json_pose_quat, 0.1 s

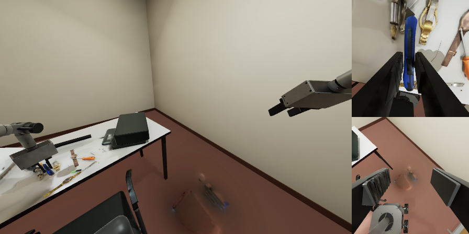R 545 -442 461, 65 3 -76, 0 -100 -4, 72. L 588 764 78, 6 11 -99, 87 -49 0, 19. Base. Camera 121 0 648, 90 0 -44, 0 -100 0
{"right": {"position": [0.545, -0.442, 0.461], "rotation": [0.019, -0.938, 0.006, -0.345], "gripper": 0.072}, "left": {"position": [0.588, 0.764, 0.078], "rotation": [0.030, -0.860, -0.506, -0.054], "gripper": 0.019}, "base": [0.000, 0.000, 0.000]}

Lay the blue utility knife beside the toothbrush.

{"right": {"gripper": 0.071}, "left": {"position": [0.561, 0.779, 0.074], "rotation": [0.027, -0.895, -0.443, -0.047], "gripper": 0.000}, "base": [0.000, 0.000, -0.001]}
